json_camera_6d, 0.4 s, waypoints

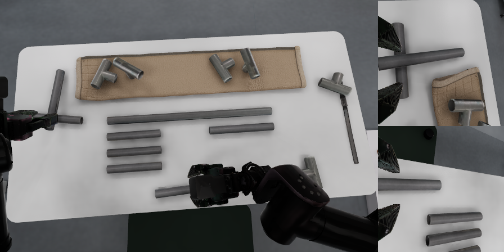R 7 178 746, -56 25 79, -12 -97 21, 53. L -431 -34 760, 4 -25 97, 99 11 -1, 52. Camera 842, 3 -22 -97
{"right": {"position": [0.007, 0.178, 0.746], "rotation": [-0.817, -0.024, -0.576, -0.123, -0.969, 0.215], "gripper": 0.053}, "left": {"position": [-0.431, -0.034, 0.760], "rotation": [0.103, -0.962, -0.253, 0.994, 0.109, -0.010], "gripper": 0.052}}

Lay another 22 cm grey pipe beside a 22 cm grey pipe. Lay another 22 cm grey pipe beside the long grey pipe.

{"right": {"position": [0.021, 0.185, 0.745], "rotation": [-0.824, -0.021, -0.566, -0.124, -0.968, 0.217], "gripper": 0.053}, "left": {"position": [-0.440, -0.049, 0.760], "rotation": [-0.045, -0.950, -0.308, 0.998, -0.052, 0.017], "gripper": 0.053}}
